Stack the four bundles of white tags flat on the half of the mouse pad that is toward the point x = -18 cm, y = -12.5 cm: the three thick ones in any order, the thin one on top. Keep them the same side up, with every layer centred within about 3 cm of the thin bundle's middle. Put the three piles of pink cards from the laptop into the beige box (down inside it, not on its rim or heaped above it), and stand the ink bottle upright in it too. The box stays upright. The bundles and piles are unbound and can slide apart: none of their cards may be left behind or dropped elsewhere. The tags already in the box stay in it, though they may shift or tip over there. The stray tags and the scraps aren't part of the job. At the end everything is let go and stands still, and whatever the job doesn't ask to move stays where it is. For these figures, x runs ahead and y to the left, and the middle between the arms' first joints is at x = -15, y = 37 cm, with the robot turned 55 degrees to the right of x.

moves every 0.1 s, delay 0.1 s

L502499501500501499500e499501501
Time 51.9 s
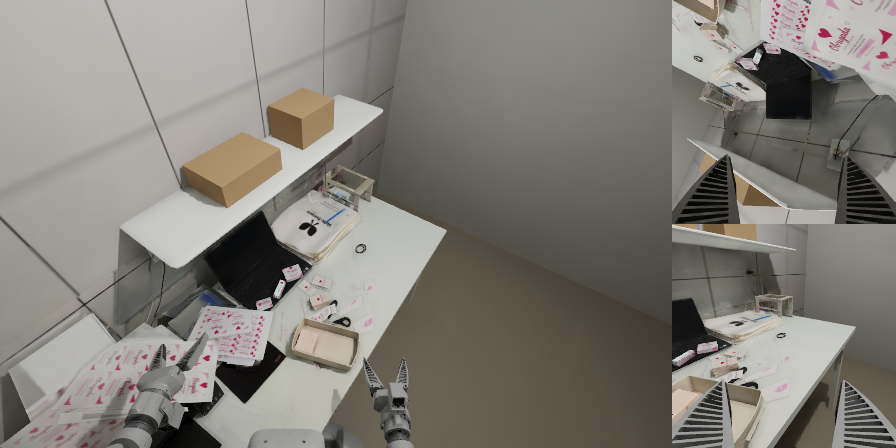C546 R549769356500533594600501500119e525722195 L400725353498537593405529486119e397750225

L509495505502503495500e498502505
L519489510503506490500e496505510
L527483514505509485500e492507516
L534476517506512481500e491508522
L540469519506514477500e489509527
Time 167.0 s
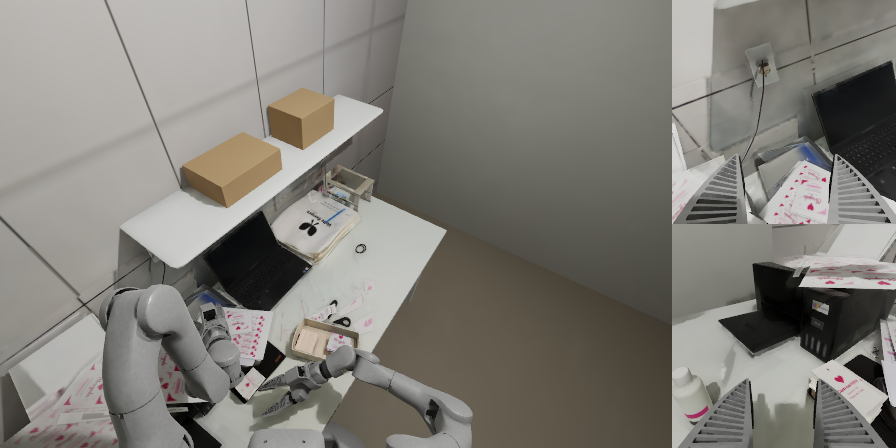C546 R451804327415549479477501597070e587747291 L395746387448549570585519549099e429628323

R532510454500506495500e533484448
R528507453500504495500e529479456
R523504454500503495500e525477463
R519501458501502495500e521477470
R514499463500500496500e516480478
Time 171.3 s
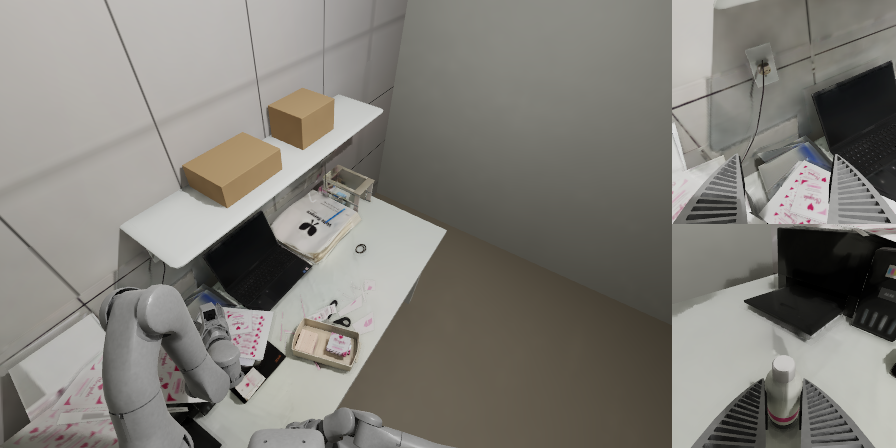C546 R448814298419557486483500599037e589751266 L395746387448549570585519549099e429628323

R500484502
R500477502
R500471502
R501481501
R501494501
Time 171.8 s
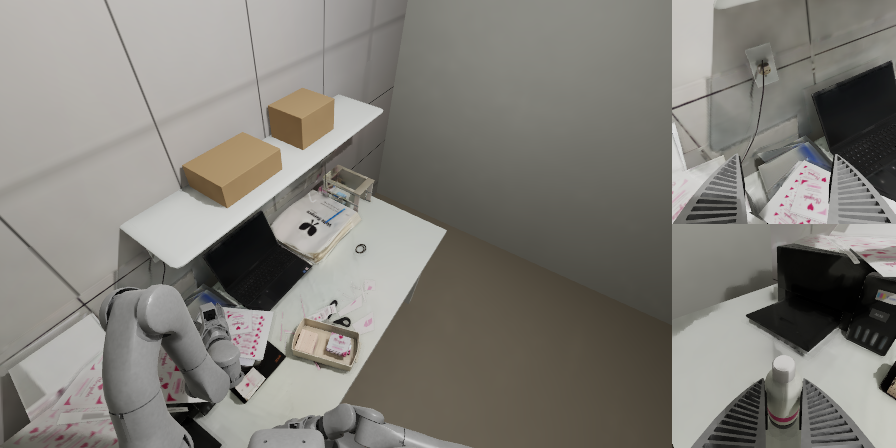C546 R448804298419557486484500599037e590750268 L395746387448549570585519549099e429628323

hold
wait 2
R505495512
R510491522500502500500
R514490529500503500500
R515489530500503500500
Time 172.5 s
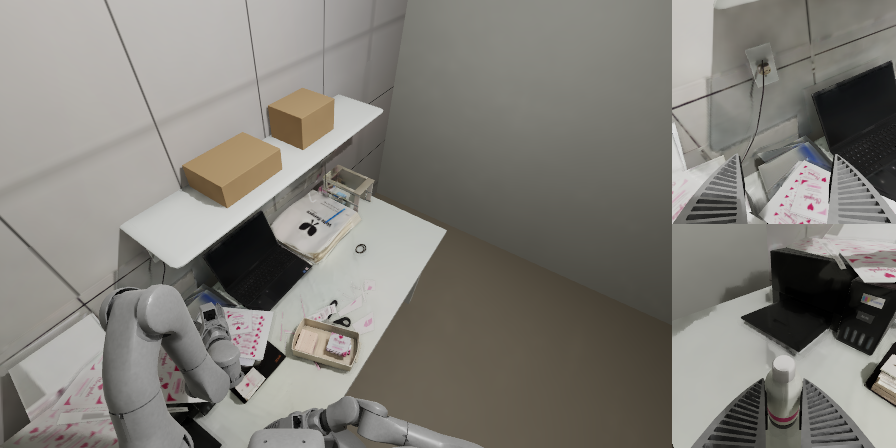C546 R452800305419557488486501599037e592749271 L395746387448549570585519549099e429628323

R515490530501503500500
R515491530501503500500
R516491531500503500500
R516491533500504500500
R510495521
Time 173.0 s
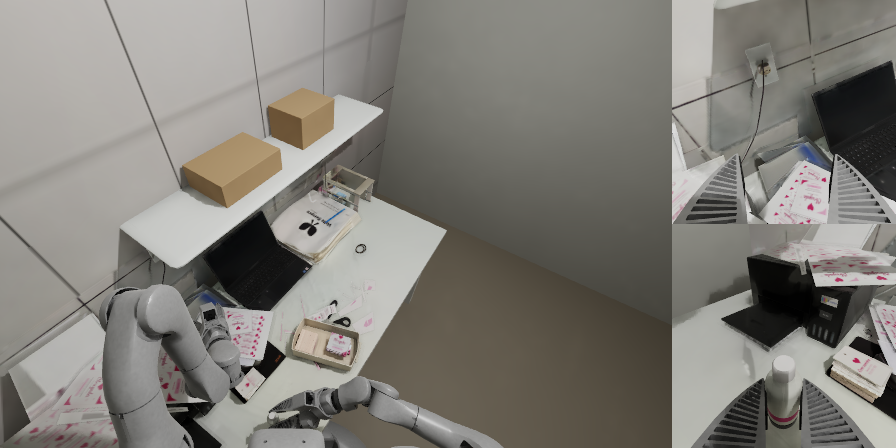C546 R459795321418557493492501600037e595744275 L395746387448549570585519549099e429628323

R510497520501502500500
R513494528500503500500
R516494534500504500500
R510496522
R511497522501502500500
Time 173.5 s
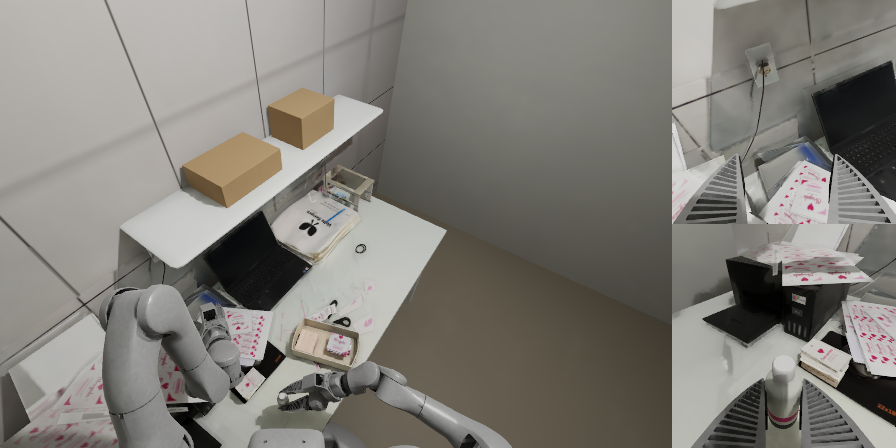C546 R465793333418557497497501600037e597742278 L395746387448549570585519549099e429628323

R514496529501503500500
R516497535501504500500
R510498522
R510498523500503500500
R513498529500504500500
